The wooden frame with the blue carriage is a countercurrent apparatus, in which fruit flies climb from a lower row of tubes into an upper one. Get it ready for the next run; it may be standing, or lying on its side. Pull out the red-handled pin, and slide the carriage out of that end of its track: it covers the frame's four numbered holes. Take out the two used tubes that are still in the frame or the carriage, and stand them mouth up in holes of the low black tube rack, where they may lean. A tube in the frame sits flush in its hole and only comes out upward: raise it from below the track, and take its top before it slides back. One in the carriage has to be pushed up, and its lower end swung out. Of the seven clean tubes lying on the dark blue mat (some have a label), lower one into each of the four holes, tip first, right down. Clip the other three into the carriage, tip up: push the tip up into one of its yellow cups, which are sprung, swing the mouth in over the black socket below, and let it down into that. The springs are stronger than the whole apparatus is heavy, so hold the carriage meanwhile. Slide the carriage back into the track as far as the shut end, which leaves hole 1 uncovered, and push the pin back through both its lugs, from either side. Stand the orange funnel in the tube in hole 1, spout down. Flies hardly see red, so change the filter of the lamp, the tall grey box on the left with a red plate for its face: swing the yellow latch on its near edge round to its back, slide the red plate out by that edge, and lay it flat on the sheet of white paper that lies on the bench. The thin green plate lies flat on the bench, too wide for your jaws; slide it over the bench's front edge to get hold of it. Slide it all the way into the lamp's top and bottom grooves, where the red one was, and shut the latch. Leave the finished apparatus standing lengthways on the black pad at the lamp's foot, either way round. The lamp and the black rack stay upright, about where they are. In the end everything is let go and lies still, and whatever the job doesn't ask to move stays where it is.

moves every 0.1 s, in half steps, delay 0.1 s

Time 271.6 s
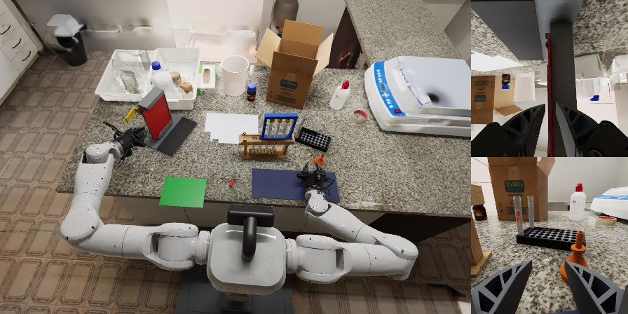C558 R600762404518515597598499482039e631714287 L400734435543534583411500546023e388695304

R530498498
R524498499502504500500
R522498499
R514498499
R514498499502502500500
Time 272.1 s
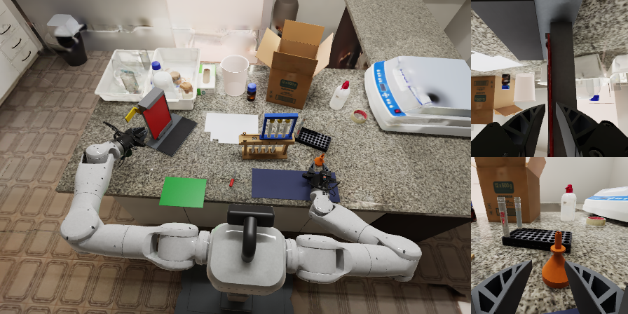C558 R606762404521514597598500479039e632711285 L400734435543534583411500546023e388695304

R514498499
R514500499
R514498497500502498500
R508498498
hold
